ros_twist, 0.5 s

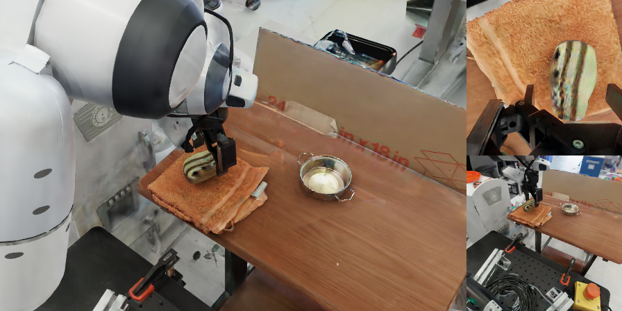R 518 194 66, 1 0 -100, 30 96 1, 82. Camera -40 -326 890, 53 44 -73, 64 -77 0

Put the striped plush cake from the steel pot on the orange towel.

twist: {linear: {x: 0.000, y: 0.000, z: 0.142}, angular: {x: 0.00, y: 0.00, z: 0.00}}
gripper: {position: 0.089}
